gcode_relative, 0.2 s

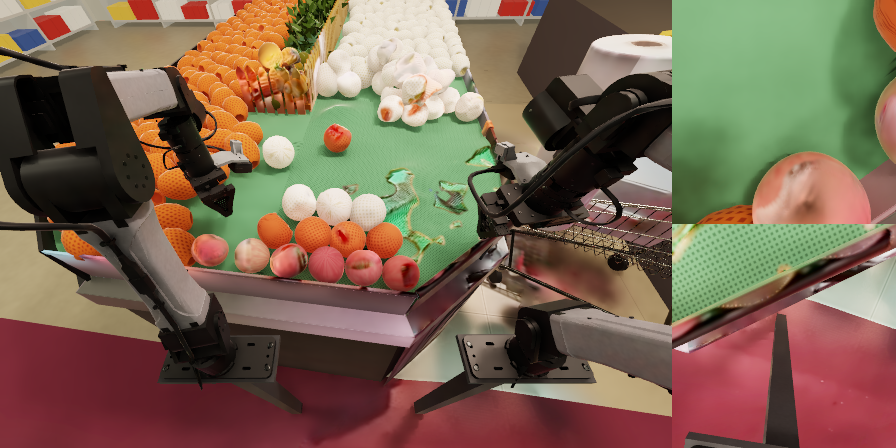R 169 -242 135, 19 4 -98, 19 -98 -1, 94. L 305 326 76, -9 -6 -99, -77 -63 11, 93. Camera -121 36 511, 63 4 -78, 1 -100 -4

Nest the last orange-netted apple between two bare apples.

T1 G91 G1 X0.0 Y0.0 Z0.0 A0.0 B0.0 C0.0 S94.0
T2 G91 G1 X45.0 Y-34.8 Z13.5 A-3.6 B-6.0 C3.9 S94.0
